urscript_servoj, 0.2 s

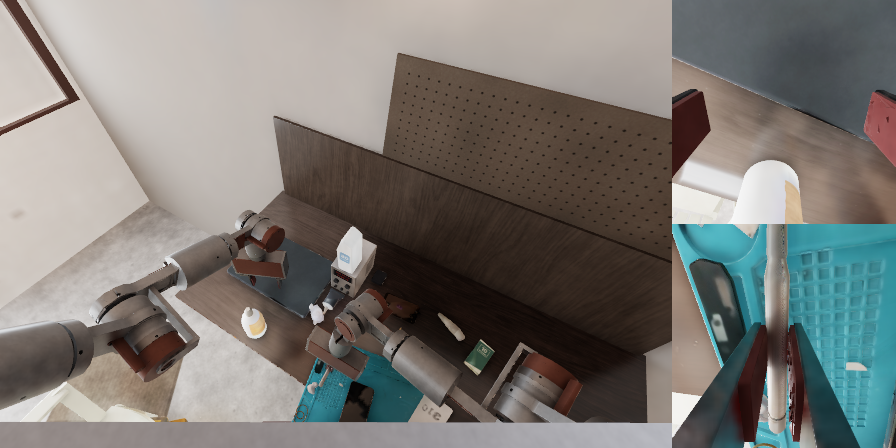R joints 125 -102 -140 -47 24 73 72, 337 4 35, 3 12 -99, -48 -87 -12, 10. L joints -125 -102 131 -36 -15 70 -29, 575 209 84, 1 0 -100, -12 -99 0, 78. Torso joints 364. Base. Camera 62 -1 981, 64 -1 -76, 0 -100 1
servoj([2.1887, -1.7738, -2.4472, -0.8129, 0.4267, 1.2784, 1.2601]) # right
rq_move(226) # right
servoj([-2.1781, -1.7843, 2.2855, -0.6217, -0.2556, 1.2169, -0.5022]) # left
rq_move(18) # left
set_torso([0.364])
set_base([0.000, 0.000, 0.0000])

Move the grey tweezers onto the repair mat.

servoj([2.2631, -1.8564, -2.4677, -0.6536, 0.4535, 1.2045, 1.1744]) # right
rq_move(255) # right
rq_move(19) # left
set_base([0.000, 0.000, 0.0002])
